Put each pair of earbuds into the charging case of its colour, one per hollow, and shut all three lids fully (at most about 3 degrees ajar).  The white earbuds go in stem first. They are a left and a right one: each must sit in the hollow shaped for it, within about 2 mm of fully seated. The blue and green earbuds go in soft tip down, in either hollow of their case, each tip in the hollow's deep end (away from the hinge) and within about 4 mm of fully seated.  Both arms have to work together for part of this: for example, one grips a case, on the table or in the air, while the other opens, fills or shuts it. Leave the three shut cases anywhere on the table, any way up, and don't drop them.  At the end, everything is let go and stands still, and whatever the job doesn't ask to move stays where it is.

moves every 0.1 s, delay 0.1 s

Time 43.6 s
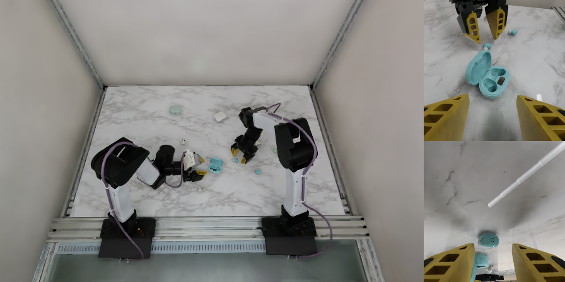C560 R532734363470591471569500427041 L497728351591535520522498402051

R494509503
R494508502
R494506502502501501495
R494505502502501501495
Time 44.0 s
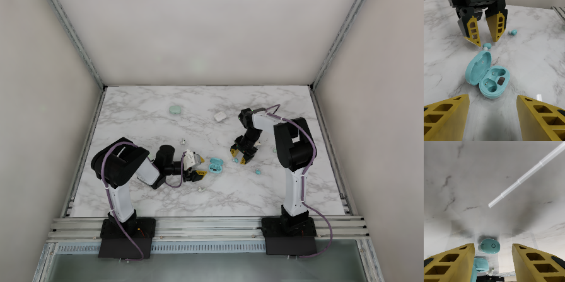C560 R531735363469591472568500427040 L497728351591535520522498402051

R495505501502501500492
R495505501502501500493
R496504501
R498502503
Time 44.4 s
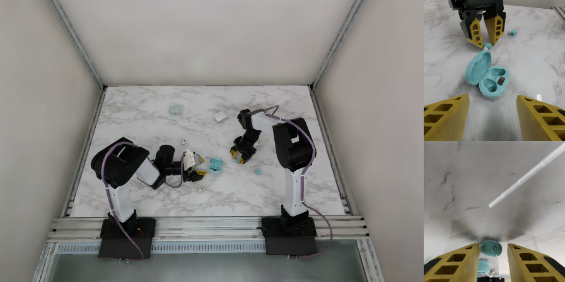C560 R530736363469591472568501427031 L497728351591535520522498402051

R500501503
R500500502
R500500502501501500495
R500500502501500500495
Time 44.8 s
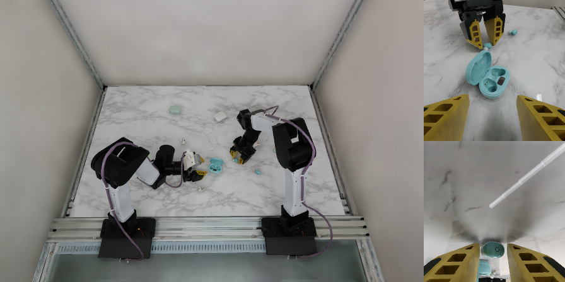C560 R530737363469591473568501426030 L497728351591535520522498402051

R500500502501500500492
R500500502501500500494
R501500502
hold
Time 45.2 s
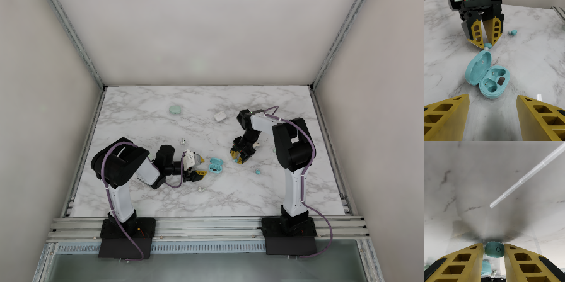C560 R530737363469591473567501426023 L497728351591535520522498402051

hold
R501500502501500500495
R500500502501500500506
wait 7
R501494499 L499500499
R502488498499500500500 L497499498
R500474497503497499500 L496499497
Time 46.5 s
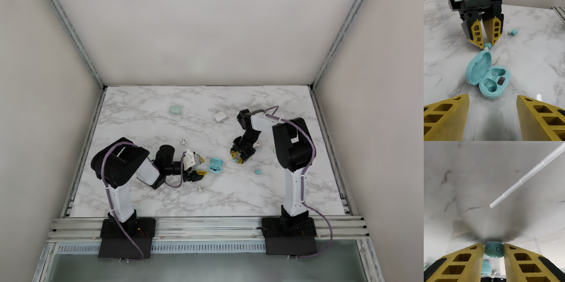C560 R530737363469591473567501426023 L497728351591535520522498402051

R497460497508493499500 L496498497
R495456497515489498500 L496498496
R492455497519485499500 L496498495
R493462494520483498500 L496498495
